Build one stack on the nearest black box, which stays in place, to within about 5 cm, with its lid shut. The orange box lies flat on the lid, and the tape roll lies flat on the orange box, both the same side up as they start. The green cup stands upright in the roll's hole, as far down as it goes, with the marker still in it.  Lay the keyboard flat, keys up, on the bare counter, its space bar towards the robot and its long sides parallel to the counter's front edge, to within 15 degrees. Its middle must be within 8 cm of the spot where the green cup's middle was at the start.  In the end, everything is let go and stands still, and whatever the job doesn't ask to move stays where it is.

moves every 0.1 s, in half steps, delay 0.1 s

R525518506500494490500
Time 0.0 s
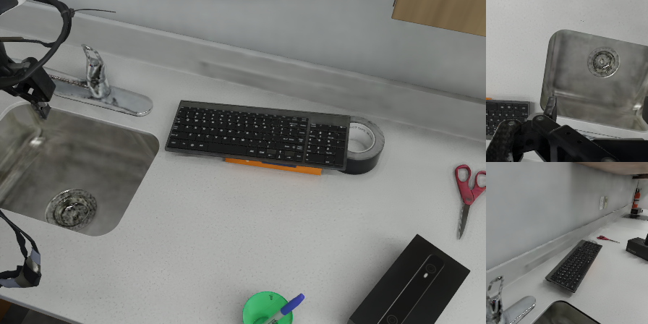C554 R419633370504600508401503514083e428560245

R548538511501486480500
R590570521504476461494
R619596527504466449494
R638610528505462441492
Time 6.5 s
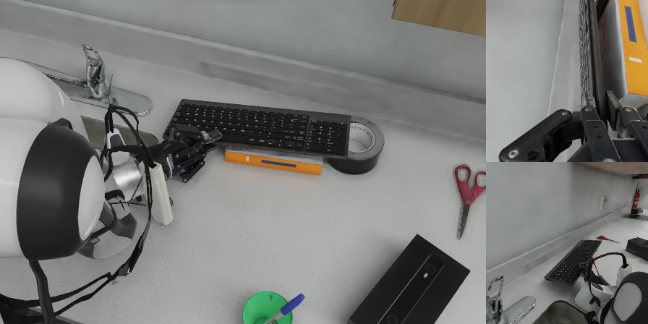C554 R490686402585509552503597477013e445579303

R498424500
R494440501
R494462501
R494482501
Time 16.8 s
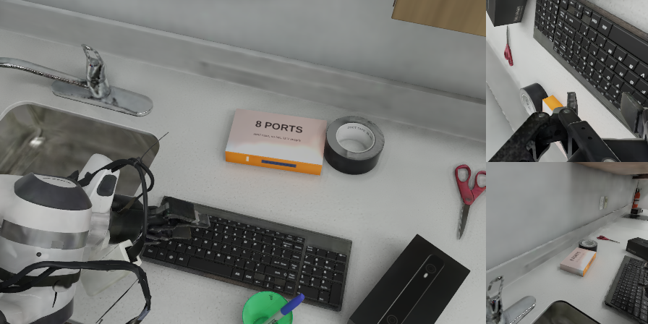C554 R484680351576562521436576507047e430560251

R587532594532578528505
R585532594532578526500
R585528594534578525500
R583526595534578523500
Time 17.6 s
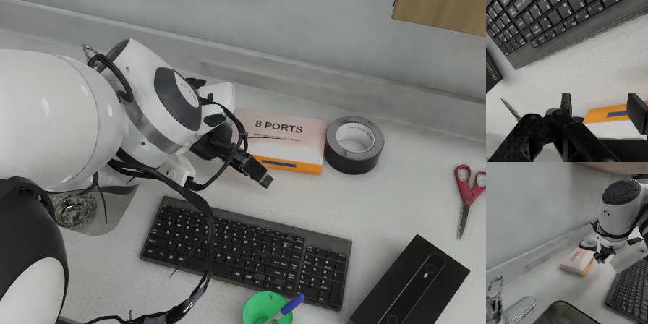C554 R510683378558581495450541576057e448567283

R577524596530580526500
R573524598530578526500
R571526599528578526505
R570526601528578528505
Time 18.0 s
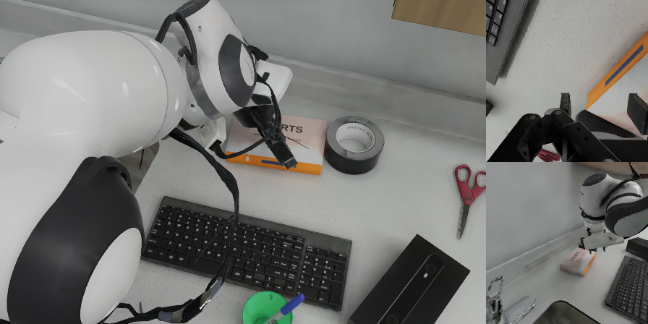C554 R524684391543590492479518596059e457576294

R560526592526570524506
R551524583522562523500
R530524564515548518500
R513520549508538515500
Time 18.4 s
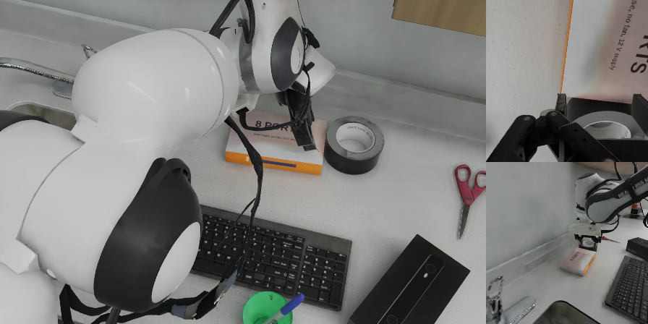C554 R536686403529595496510502599065e466586303

R497516531501524510500
R484514517497516507500
R477512508495510505500
R474510502495508505500
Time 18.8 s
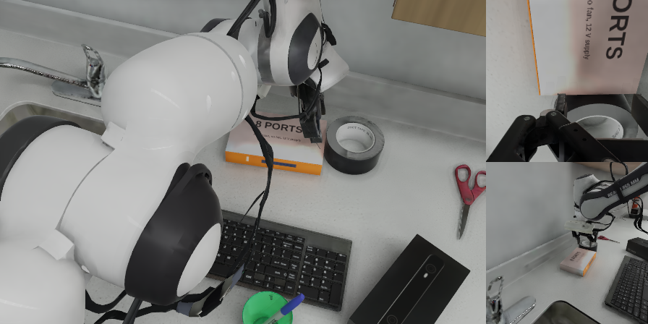C554 R540687408526597497520498598065e470592306

R472510500495506505500
R469510499495506505500
R474508500494504503500
R482506501
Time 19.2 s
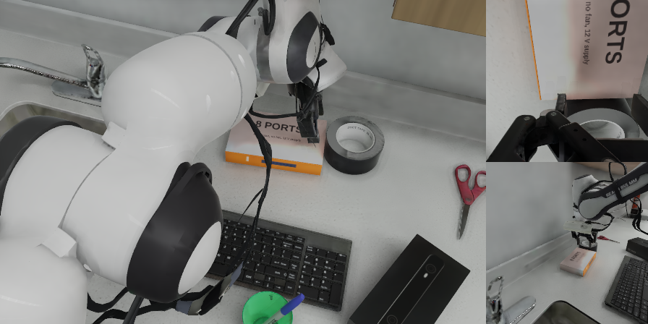C554 R538687408524597495522499598065e469593307

R494504499
hold
R506500497
R506498497
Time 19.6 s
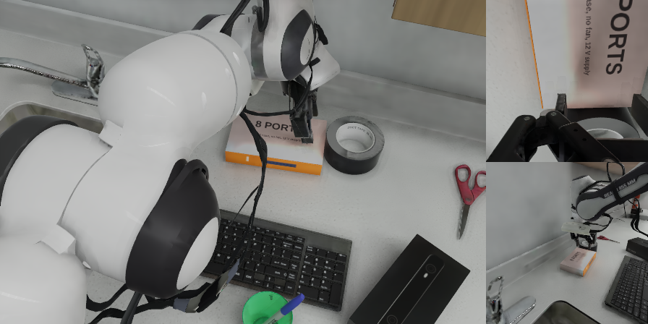C554 R536688408524597494523501597065e469594308

hold
hold
hold
hold
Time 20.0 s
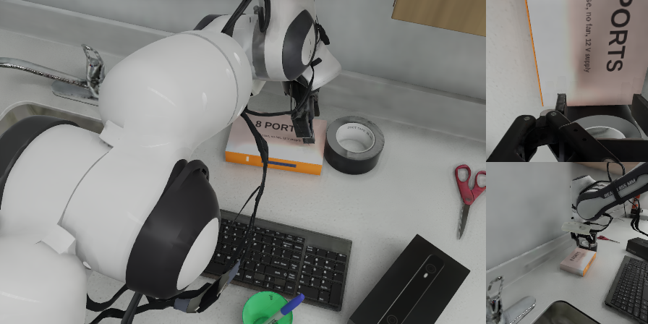C554 R537688408524597494523501597065e469594308

hold
R516520498500496500500
R532540497500494500500
R546546495500492500500
R557544500502492502500
R561528503504492499500
R559514505506494499500
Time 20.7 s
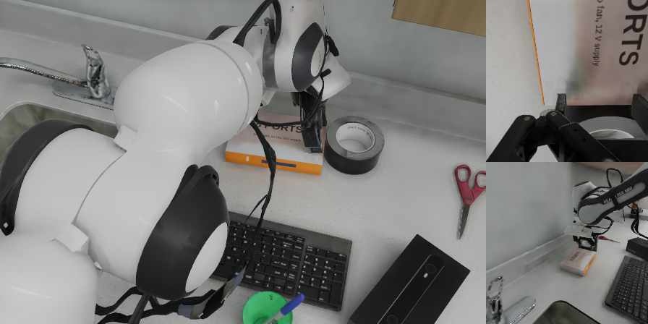C554 R542694406524597492523503597065e471597309

R557504506506494499500
R555502504504494499500
R541514506504494499500
R527526506504494499500
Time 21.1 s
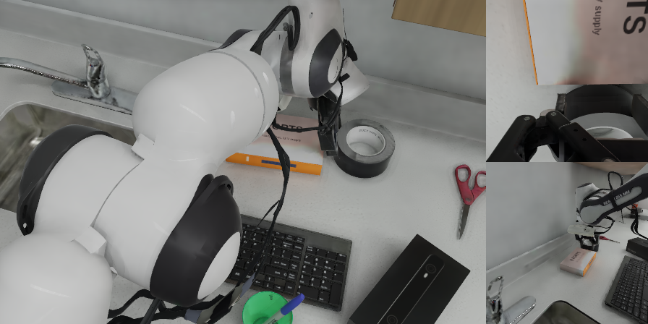C554 R549694405524597493522501597065e474600309

R507536509502494502500
R494540513504494499500
R475528522504490499500
R457516527504488499500
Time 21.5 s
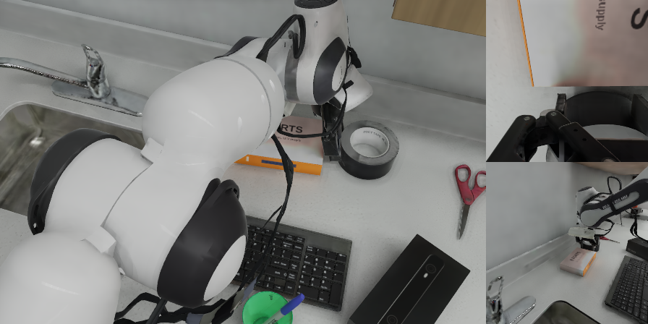C554 R550699405523597493522502598065e475602310

R434508532504482499500
R418502534504478499500
R427500525502480500500
R420496518502478500500
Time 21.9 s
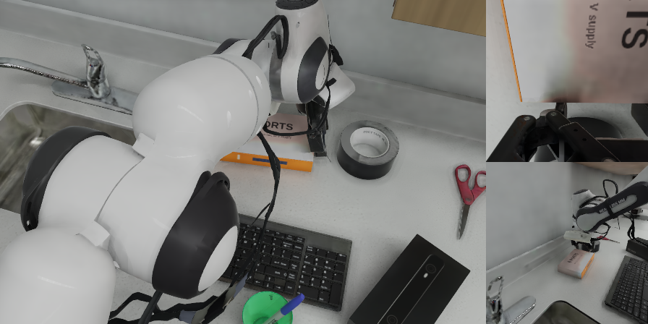C554 R542701410523597495516501599065e473602312

R417492514502476498500
R430492508502478498500
R422492506502476498500
R416492506502474498500
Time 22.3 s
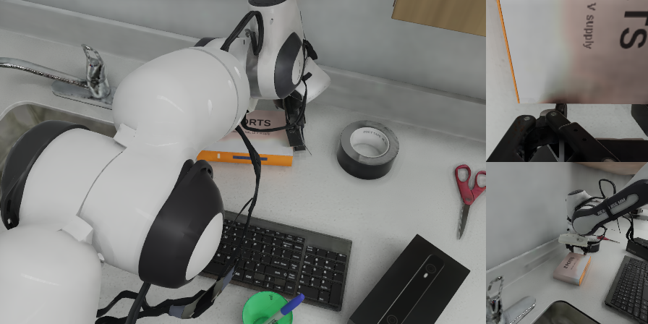C554 R531701415523597497508501600065e469600312

R427492501502478498500
R421492500500476498500
R415490501501474496500
R427492499501476496500
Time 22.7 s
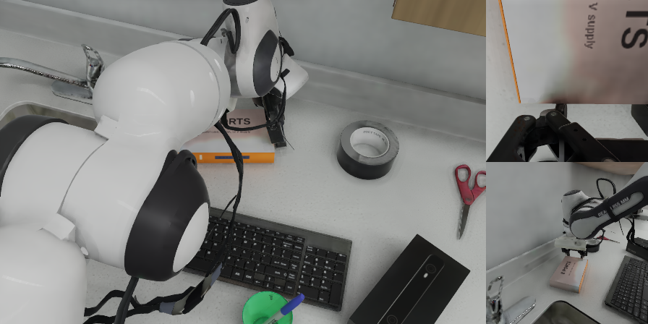C554 R521701417523597499500501600065e465597312

R420492496502476498500
R424492493502478498500
R428492493502478498500
R446492490501482496500
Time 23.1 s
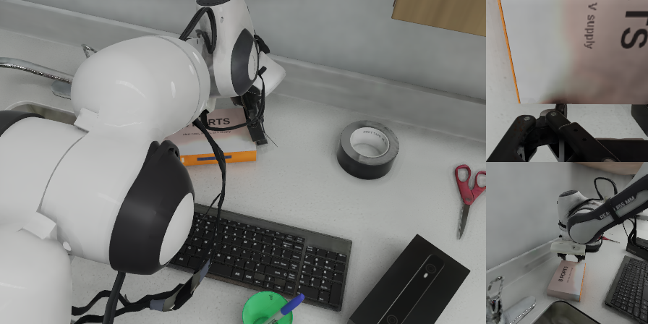C554 R510701419523597501492501600065e462594312

R452492489501484496500
R458492488502484498500
R460492488502486498500
R464492487504486497500
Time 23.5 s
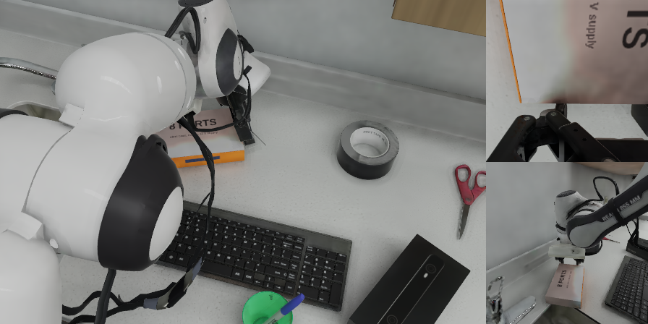C554 R504701419523597502487501599065e460592311

R466490489504488497500
R468492489504488497500
R468492489502488498500
R470492488501488496500
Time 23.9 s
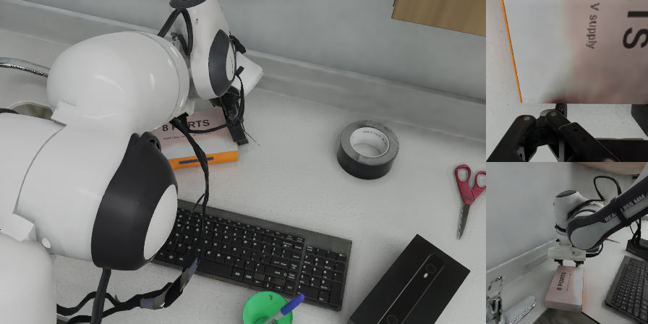C554 R500701419523597503485501599065e459590310

R472492490501490496500
R478492491504490497500
R482492490504492497500
R486492490504492497500
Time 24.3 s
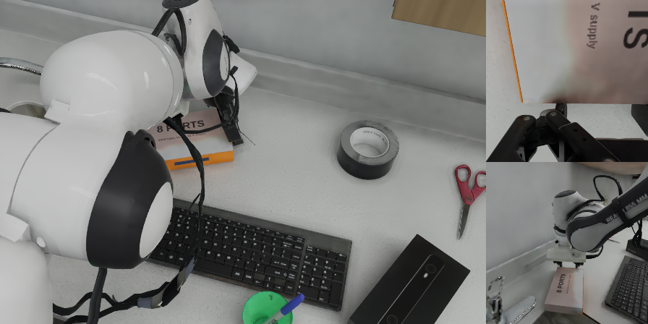C554 R498701419523597503483501599065e458590310

R488492490504494497500
R489492492502494498500
R491492491502494498500
R491494491502494498500
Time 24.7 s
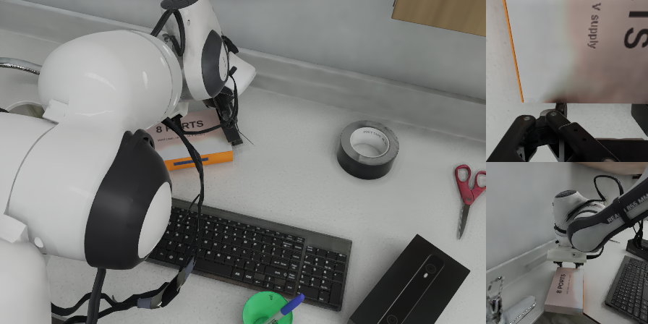C554 R497701418523597503482501598065e458589310

R495496493
R497498494
R501500496
hold
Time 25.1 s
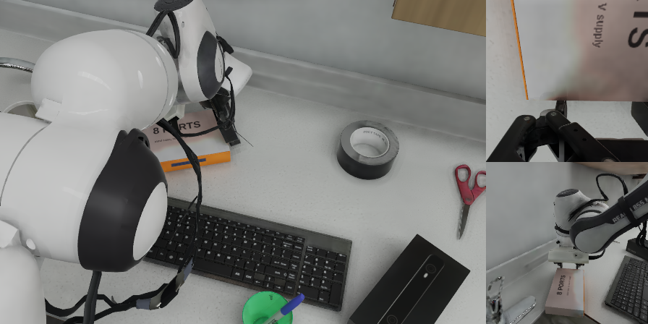C554 R496700417524597504480500598065e457587308

R502502502
R503502504
R503502504
R503502504
R503502504
R503502504
R503502504
R501502504
R505490505
R507478505
R513456506
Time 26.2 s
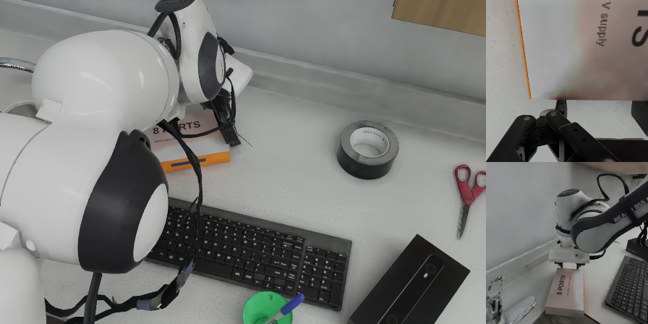C554 R496700417524597505480500598065e457587308

R517438504
R508426497495492495500
R497420490492482489500
R471440482487464478500
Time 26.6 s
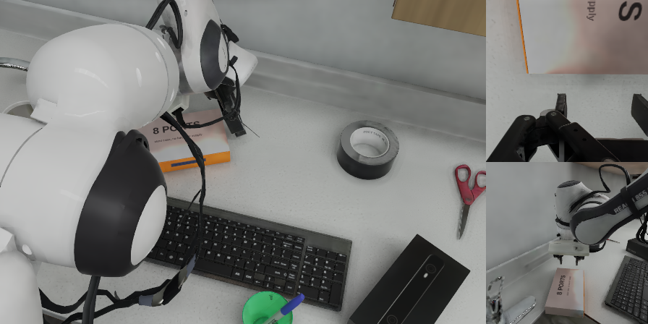C554 R499692419526596507479499598065e457585306

R450460475481448466500
R432480466478438459500
R423488459477434455500
R427486458479432455506
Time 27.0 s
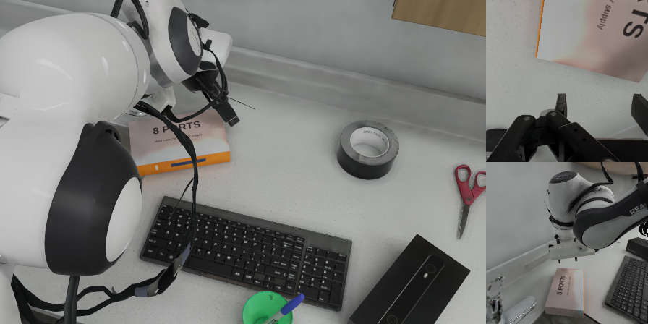C554 R492687419540591509456511589065e452581304

R435484459481430454506
R441482458481430454507
R441480458481430454500
R441480460481430452500
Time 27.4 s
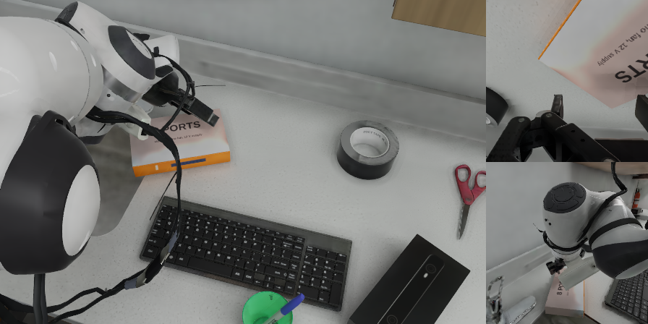C554 R481686416557580518433532566072e445577300

R439478461481430452500
R438478463481430452500
R438476465481432454500
R440476464481432454500
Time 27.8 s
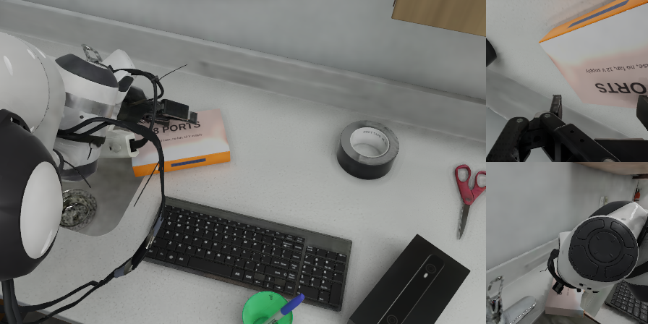C554 R470685413565567535425555535074e439573295

R440474466481432452500
R440476466481432452506
R439478469481432452506
R432492468476434451506
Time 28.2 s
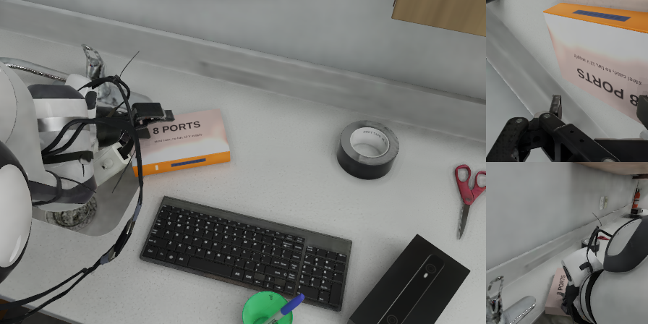C554 R460685410564555553433574503077e436570291

R429504468476434451500
R431530470475448455500
R433552474476460459500
R447562473477474467500
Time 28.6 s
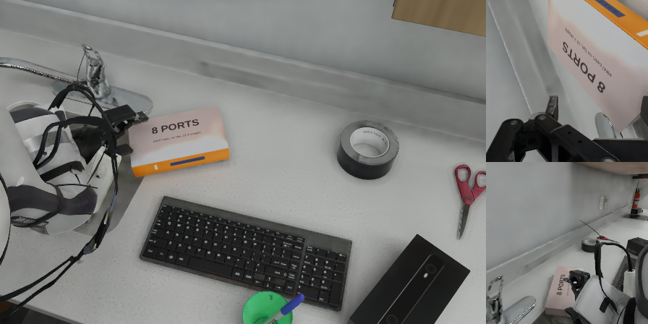C554 R449686407556548567455586476080e433568288

R462568477480484475500
R483540494489492481500
R497512507496496486500
R504496514500498490500
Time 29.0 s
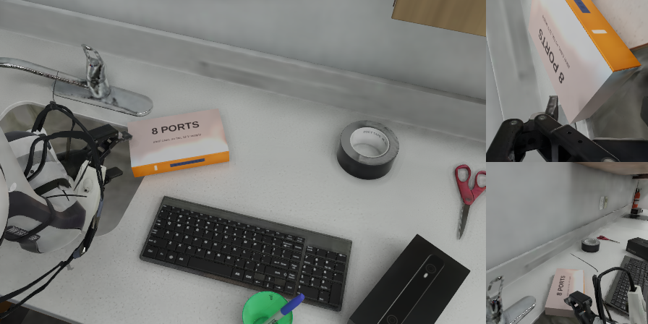C554 R442696402554550568467587463080e431570292

R506488515503500491500
R504486516503500493500
R504488514503502493500
R502490512
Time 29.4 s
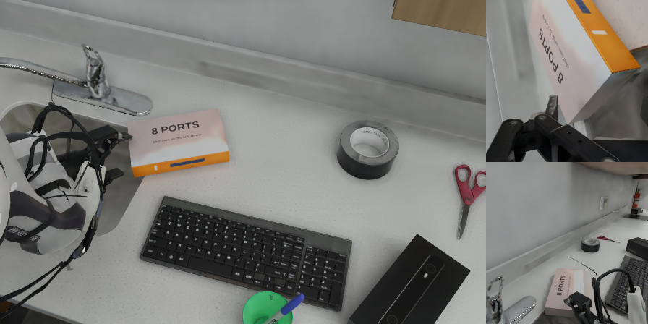C554 R443696402555548568469587463080e431571292

R501494510
R501500506
R502504502
R504504499
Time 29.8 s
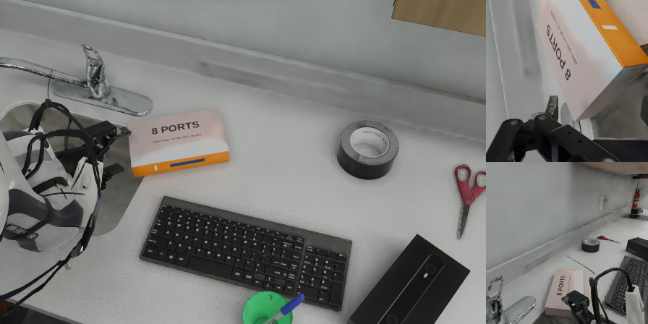C554 R442695404556546569471589464080e431571293

R504502497
hold
hold
hold
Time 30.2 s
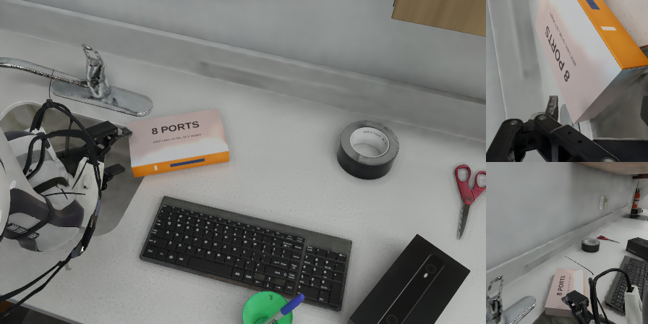C554 R443695404556547568470588464080e431571293

hold
R510518511
R522536523
R532538538
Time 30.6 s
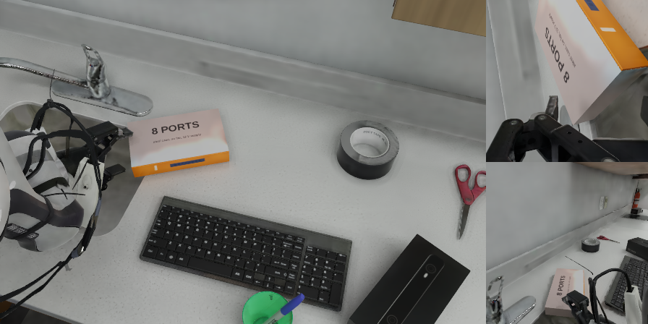C554 R443696404557547568470588464080e431572294

R538534551
R539524557
R537518559
R527514548501494504500
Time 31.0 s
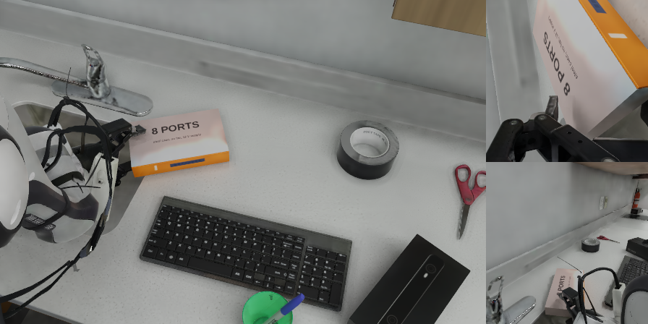C554 R449699409559546567471589465080e432575299

R520512537499494504500
R510510525499494504500
R502508516499494504500
R500498510508494497500
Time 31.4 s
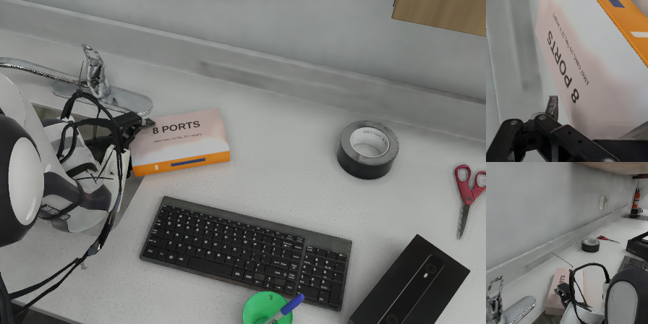C554 R453700414559546567471589465080e433577302

R497490507515494492500
R494474501522496487490
R487462492528496484490
R479448481530496481475
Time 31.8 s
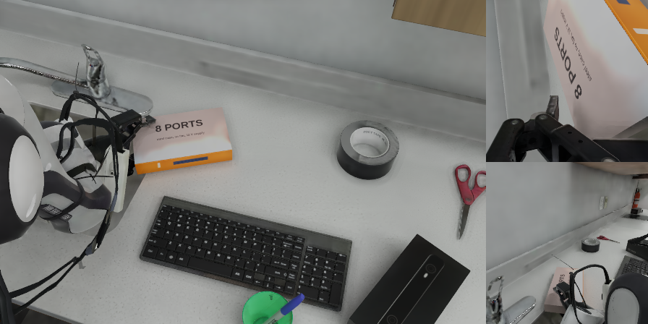C554 R453698415561539570477592469075e432578303

R474438476530496483483
R478450477523494491460
R483462482516494496460
R492472487510494500460
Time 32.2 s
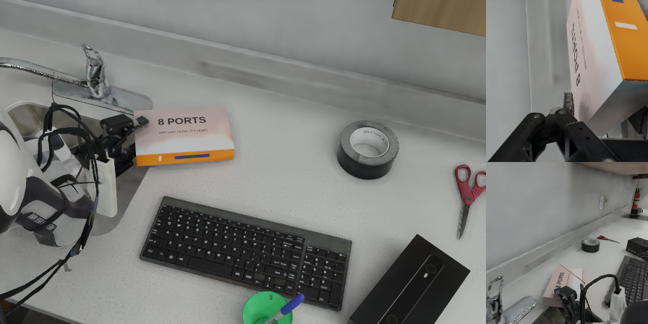C554 R451693413564525573486597479049e429578302

R495476491509494503460
R497480490509496503464
R495484491507496503465
R497484492507496503465
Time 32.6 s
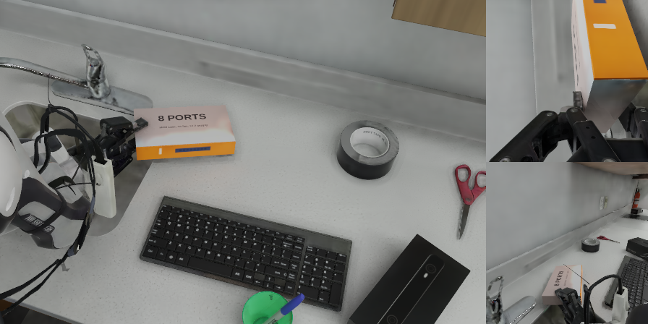C554 R450691413563524574486597481035e429577301

R497486496
R502488498
R502494500
hold
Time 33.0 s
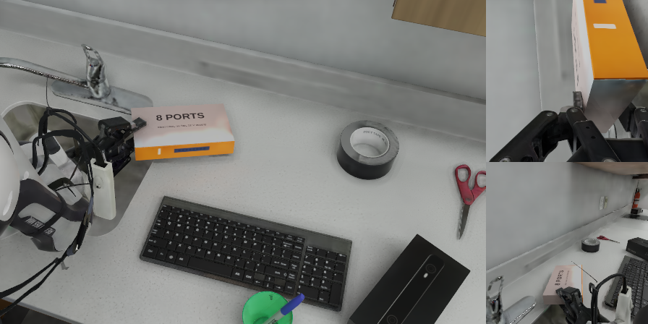C554 R450690412562523575485597483035e429576300

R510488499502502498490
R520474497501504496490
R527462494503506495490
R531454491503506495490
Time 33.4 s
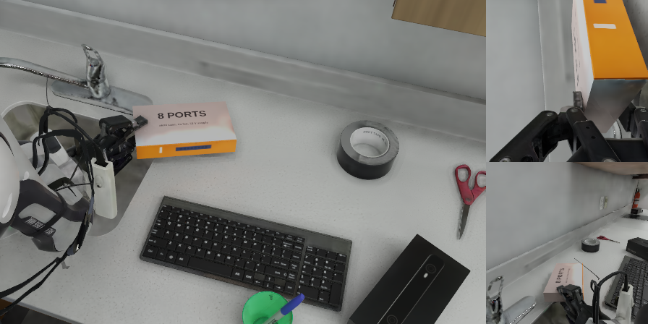C554 R451687412563521575486598485035e430575299

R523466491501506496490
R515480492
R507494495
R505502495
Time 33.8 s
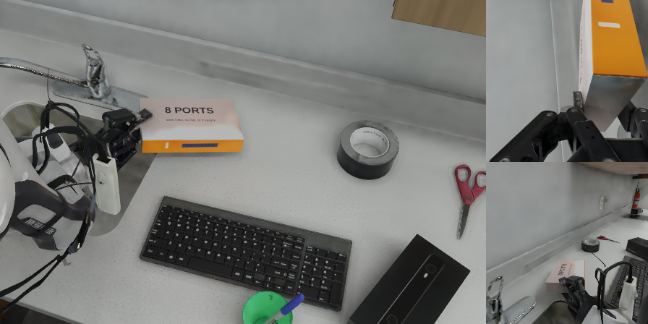C554 R454682411564518575487598488033e430573296

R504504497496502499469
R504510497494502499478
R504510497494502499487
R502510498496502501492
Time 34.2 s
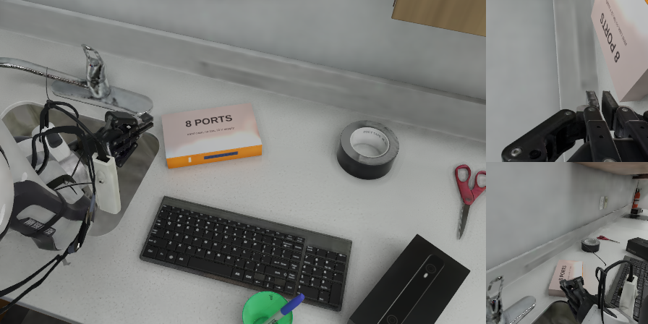C554 R455681411565518574488598487004e430573295

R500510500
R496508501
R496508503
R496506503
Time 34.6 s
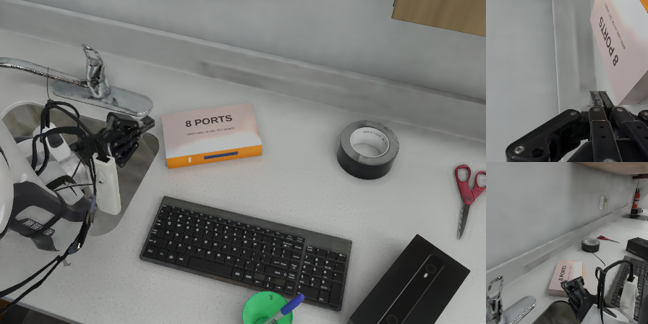C554 R455682410565518574488598486000e430573295

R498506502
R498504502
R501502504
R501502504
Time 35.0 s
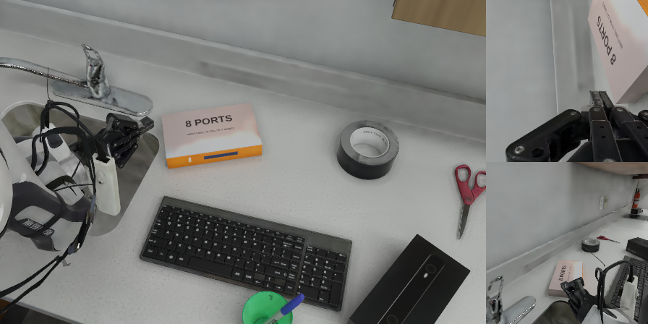C554 R455682410565519574487598486000e430573295

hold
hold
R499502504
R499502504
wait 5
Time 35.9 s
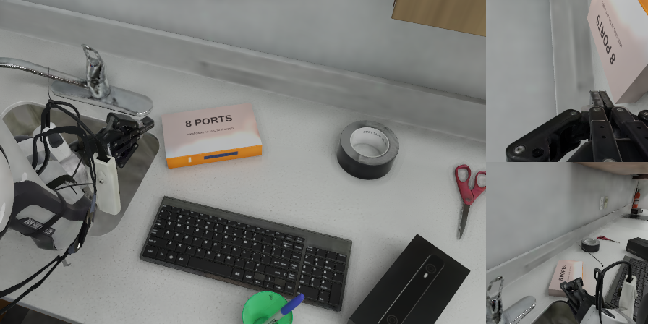C554 R455683411565519574487598486000e430573296

hold
R512498502503510510514
R527498504509520517500
R548498509515536532508
R565500515521548543500
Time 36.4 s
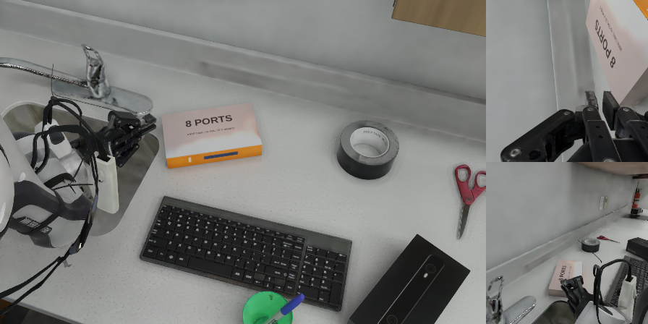C554 R457682411569521570482598488012e430573296

R576502519524554551504
R580502522526558555506
R582506522528560554512
R582508522528560554505
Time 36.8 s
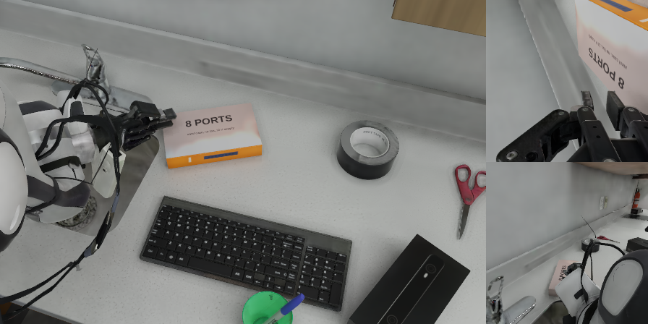C554 R467681412579533552458591507018e433574298

R580510522528560554511
R578514523528562554505
R578516523528562554511
R576518523528562554506
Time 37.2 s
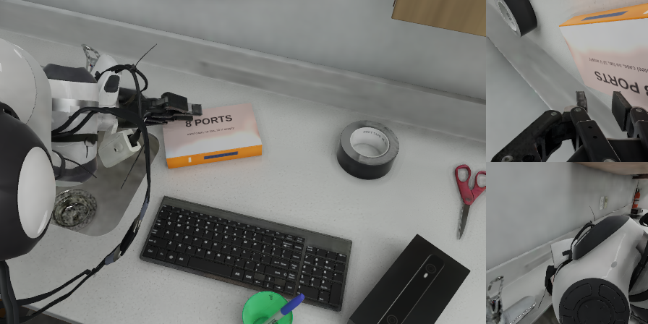C554 R479681415581550531441573534029e437576300

R576520523528562552513
R576522523528562552509
R574524523526562553513
R572528524526562553507
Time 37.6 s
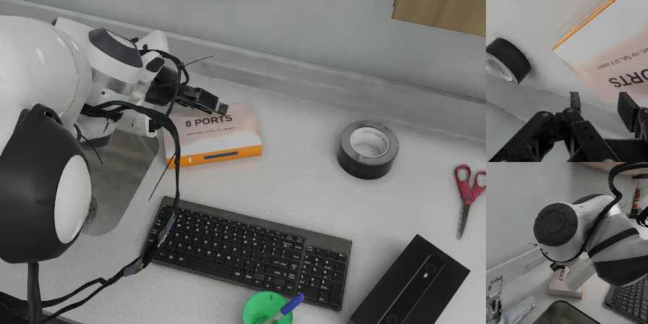C554 R491682417571569515440550562041e444579303

R572530524524562553512
R572530524524560553506
R570530524524560553511
R570530524522558555507
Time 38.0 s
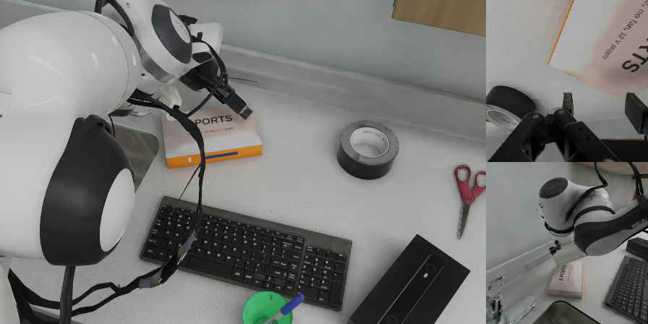C554 R502684420553585505454524585054e452584307

R562530523520552550509
R556528520517546544500
R539524514509534533505
R522520509504526526500
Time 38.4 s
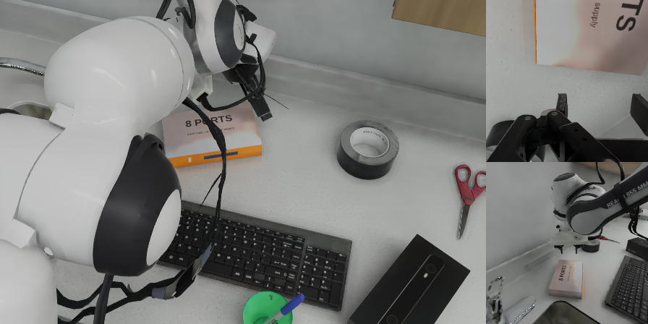C554 R513687423533594505475503597064e460590309

R506516501499516518500
R495512497498510512500
R493508491495506507500
R494508487495504505500
